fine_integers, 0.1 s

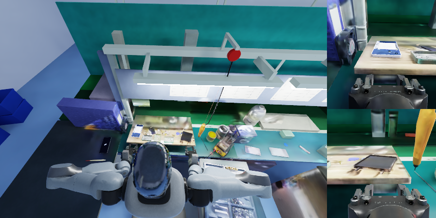R 399 -268 98, 88 -3 -47, -3 -100 0, 50. L 416 232 97, 88 -4 -48, -4 -100 1, 50. Camera -119 -37 1193, 66 1 -75, 2 -100 1
39877,-26824,9827,26847,-432,16051,4992,41640,23161,9691,26821,-423,15873,5016

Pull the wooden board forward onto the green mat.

37985,-26879,9156,26984,-439,15783,892,39638,23135,9102,27004,-475,15612,789
